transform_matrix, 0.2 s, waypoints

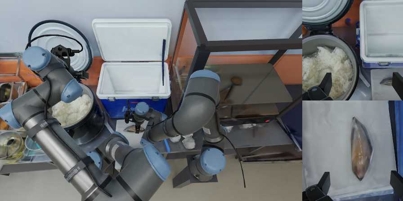R 312 95 145, 8 16 -98, 99 -8 7, 87. L 368 371 619, 49 3 -87, 0 -100 -4, 88. Camera -164 24 1234, 54 -3 -84, -3 -100 2
right matrix: 0.065 0.994 0.084 0.312 0.985 -0.078 0.155 0.095 0.161 0.073 -0.984 0.145; gripper: 0.087
left matrix: 0.872 0.003 0.490 0.368 -0.016 -0.999 0.034 0.371 0.490 -0.038 -0.871 0.619; gripper: 0.088

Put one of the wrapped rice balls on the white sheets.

right matrix: -0.091 0.991 0.100 0.283 0.990 0.100 -0.098 -0.018 -0.107 0.090 -0.990 0.096
